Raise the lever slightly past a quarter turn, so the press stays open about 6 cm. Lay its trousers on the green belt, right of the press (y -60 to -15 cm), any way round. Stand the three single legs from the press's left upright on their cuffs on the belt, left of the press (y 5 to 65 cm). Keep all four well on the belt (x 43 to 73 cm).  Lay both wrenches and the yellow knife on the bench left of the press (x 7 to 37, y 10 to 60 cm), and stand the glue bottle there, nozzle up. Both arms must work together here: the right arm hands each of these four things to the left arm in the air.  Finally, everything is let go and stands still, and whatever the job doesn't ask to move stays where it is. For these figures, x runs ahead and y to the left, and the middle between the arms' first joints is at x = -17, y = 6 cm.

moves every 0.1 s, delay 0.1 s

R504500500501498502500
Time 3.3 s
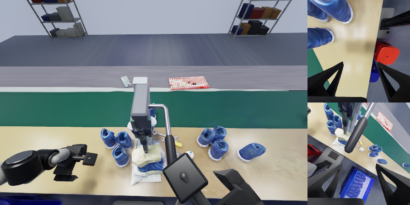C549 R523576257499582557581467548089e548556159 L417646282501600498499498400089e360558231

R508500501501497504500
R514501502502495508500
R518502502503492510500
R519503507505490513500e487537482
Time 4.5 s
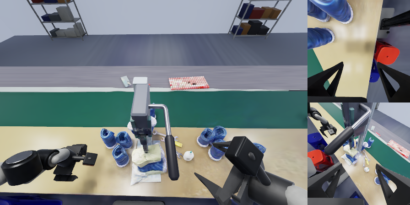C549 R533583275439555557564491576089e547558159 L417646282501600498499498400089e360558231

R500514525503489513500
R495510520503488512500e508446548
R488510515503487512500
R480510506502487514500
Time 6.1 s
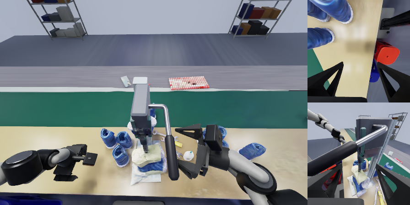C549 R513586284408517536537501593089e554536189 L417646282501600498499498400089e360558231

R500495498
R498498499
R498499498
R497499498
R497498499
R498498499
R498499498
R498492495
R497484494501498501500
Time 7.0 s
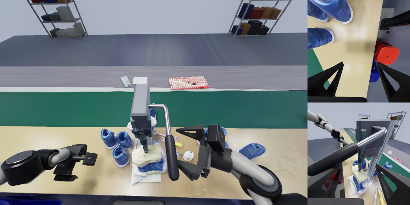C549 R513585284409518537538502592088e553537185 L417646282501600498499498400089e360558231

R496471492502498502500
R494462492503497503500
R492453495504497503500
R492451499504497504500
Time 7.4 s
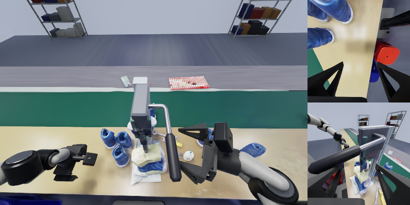C549 R514575281408517536537504593088e552538178 L417646282501600498499498400089e360558231

R491449504505497504500
R492447507505497504500
R495447511505498504500
R496447515505499504500
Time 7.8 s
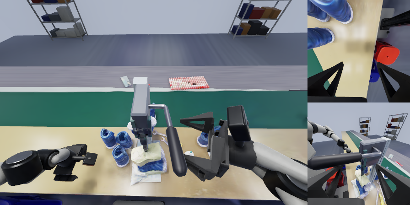C549 R513561282407513534534503594088e551537177 L417646282501600498499498400089e360558231

R497450519504499504500
R497452521504499503500
R496455525504499503500
R497458528504500504500
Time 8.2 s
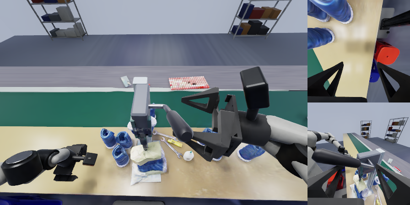C549 R513549288406511532532503595089e552534183 L417646282501600498499498400089e360558231

R496461531503500504500
R495464533503500504500
R493469532503500503500
R494474529503500503500
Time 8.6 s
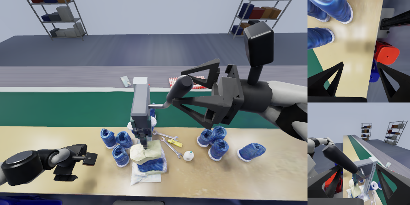C549 R512539299405508531531502595089e552530192 L417646282501600498499498400089e360558231

R495479526502500503500
R497485517501501503500
R498488515501501502500
R500490517501502502500
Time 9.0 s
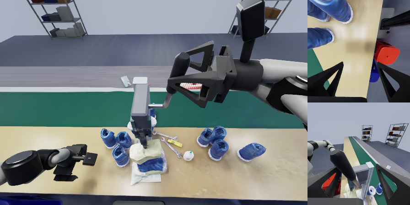C549 R510535304404506529529501596090e552528200 L417646282501600498499498400089e360558231

R499490518501502502500
R499491516501503502500
R500492515501503502500
R502493515501503502500
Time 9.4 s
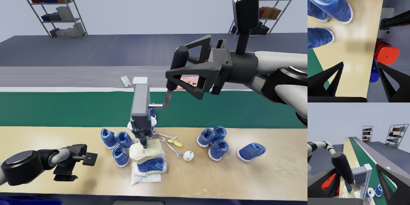C549 R509533308404505528528500596090e551528203 L417646282501600498499498400089e360558231

R503493515501503502500
R502492515501503502500
R502493512501503502500
R502494509
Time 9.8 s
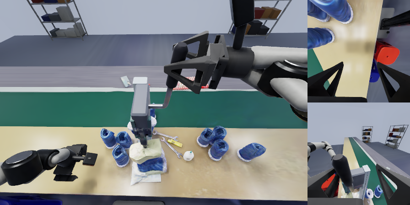C549 R509532311404504528528500596090e551527205 L417646282501600498499498400089e360558231

R503495507
R503496507
R501496508
R500500500500500500500
R500500500
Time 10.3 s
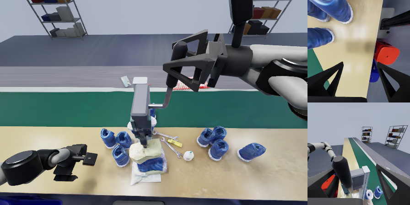C549 R508532311404504529529500596090e551527206 L417646282501600498499498400089e360558231

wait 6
R506502496
R512504491
R522507483
R528509478
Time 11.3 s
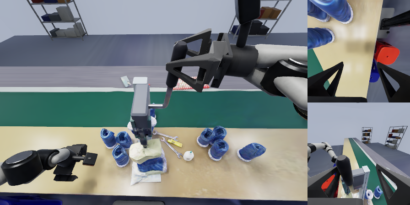C549 R512531309404503529529500596090e552528203 L417646282501600498499498400089e360558231

R523511482
R517518484502500497500
R514527483505499495500
R516532483505499495500
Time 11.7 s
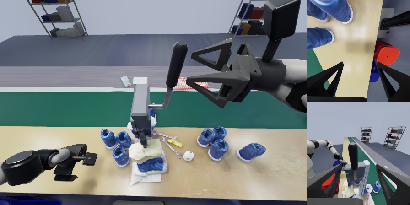C549 R520537302404505529529495596090e553530198 L417646282501600498499498400089e360558231

R512535488505499494500
R504539492506498492500
R501542494507497491500
R501530496504499495500
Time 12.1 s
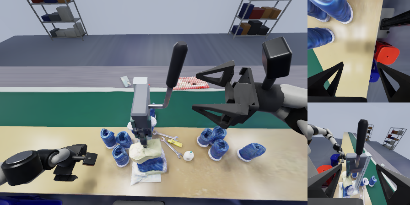C549 R524552298405513528525482595090e554532197 L417646282501600498499498400089e360558231

R501530496504499495500
R501534496507499493500
R502541495508499492500
R502531497504500495500
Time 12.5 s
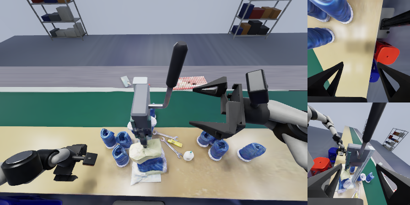C549 R524563297406518528522471593090e554533199 L417646282501600498499498400089e360558231

R501529497504499495500
R502534496507499493500
R503541495508499491500
R502532496503500494500
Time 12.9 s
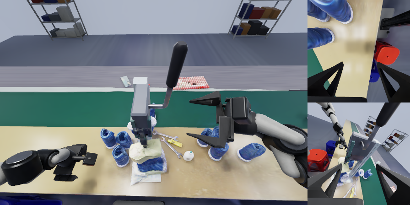C549 R525576295408526528517460590090e555535203 L417646282501600498499498400089e360558231

R501527497504499495500
R502532496507499493500
R503541495508499492500
R501532495503499495500
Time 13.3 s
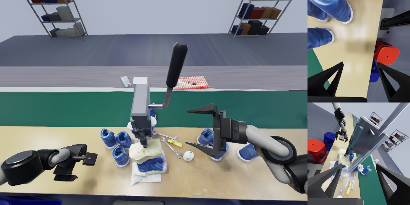C549 R526587295410531530512451586090e556536207 L417646282501600498499498400089e360558231

R500528496504499495500
R501532495507498493500
R502539494508498492500
R501529495504499495500
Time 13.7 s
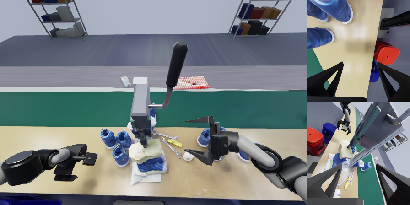C549 R527598294413537532505442581090e556539212 L417646282501600498499498400089e360558231

R500528495504499495500
R502533495507498493500
R502538495508498492500
R500525496505498496500
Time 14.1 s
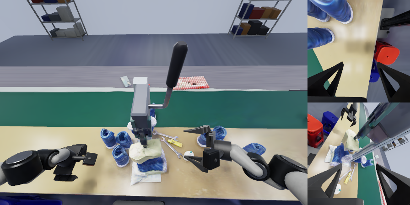C549 R527611292415542533497435576090e556541217 L417646282501600498499498400089e360558231

R498525498505499495500
R497532499508499493500
R495539498509499492500
R495526496504499495500
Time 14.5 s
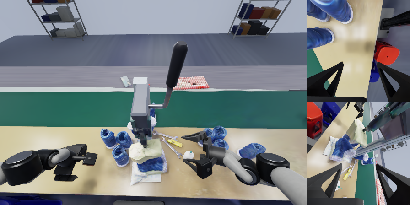C549 R527623291420547537490428569090e557544220 L417646282501600498499498400089e360558231

R489522501505499495500
R485525506508499493500e505511501
R480529506509498492500e506514502
R487523499504499495500
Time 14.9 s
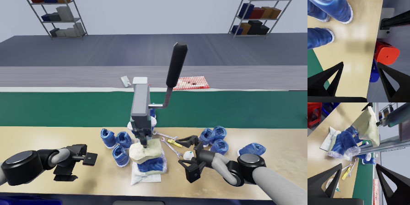C549 R521631295423550540481423561090e558548222 L417646282501600498499498400089e360558231

R492520496503500496500
R491515502504500496500
R487514502504499497500
R487512501503498497500e504510500
